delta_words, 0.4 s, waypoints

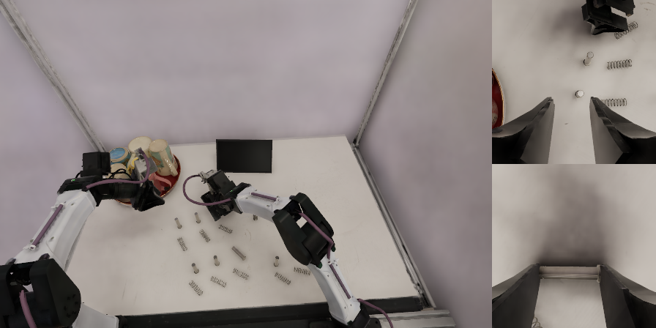R -117 841 515, -37 80 47, 78 0 62, 58. L -290 666 460, 72 55 42, 52 -3 -85, 37. Camera 859, -2 75 66, 100 3 0

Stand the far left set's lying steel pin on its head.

R right 40 up 61 near 28 cw 9 close 6 L open 1
